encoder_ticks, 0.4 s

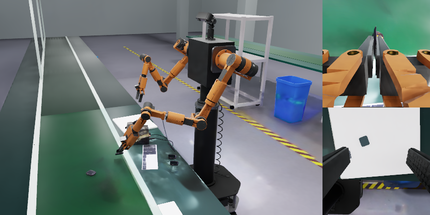R joints 122 -66 -83 -116 30 134 9, 378 -399 186, 25 2 -97, -1 -100 -2, 72. L joints -115 -97 110 -78 -22 73 -27, 641 146 80, 35 -48 -81, 1 -86 52, 3. Camera 938 1681 912, -32 -88 -34, -94 34 0
3440,1293,1098,726,2389,3572,2145,72,734,947,3297,1165,1792,2878,1741,3

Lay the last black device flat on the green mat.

3437,1292,1099,723,2390,3572,2146,72,748,956,3304,1125,1776,2908,1754,0
